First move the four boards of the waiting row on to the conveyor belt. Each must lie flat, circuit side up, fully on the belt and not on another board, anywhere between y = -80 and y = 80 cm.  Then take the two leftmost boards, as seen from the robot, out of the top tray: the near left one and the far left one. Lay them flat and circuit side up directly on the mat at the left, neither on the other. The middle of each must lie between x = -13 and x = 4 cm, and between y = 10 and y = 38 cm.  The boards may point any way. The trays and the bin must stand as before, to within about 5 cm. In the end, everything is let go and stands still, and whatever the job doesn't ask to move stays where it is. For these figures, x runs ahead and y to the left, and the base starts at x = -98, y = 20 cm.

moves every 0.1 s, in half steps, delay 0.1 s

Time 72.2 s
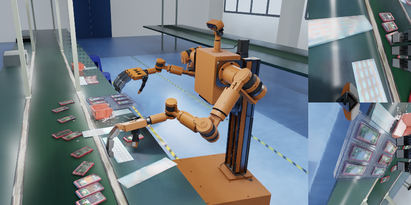C520 R456689830494598521597511478114e583660866 L467705618527596490459502409114e570665577 E500528

L527482632501502502500
L529482633
L529480635503502503500e484504599
L528480630503504503500e486496598
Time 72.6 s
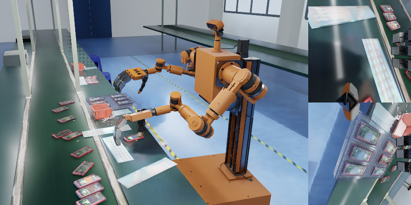C520 R456689830494598521597511478114e583660866 L474703646526596489457502410114e567669597 E500528

L527480624
L519488599
L513500571502502500500
L506518536
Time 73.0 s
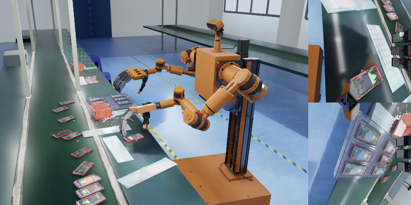C520 R456689830494598521597511478114e583660866 L479702669525596489454502411114e566669615 E500528

L499532512
L498526501
L498514501
hold
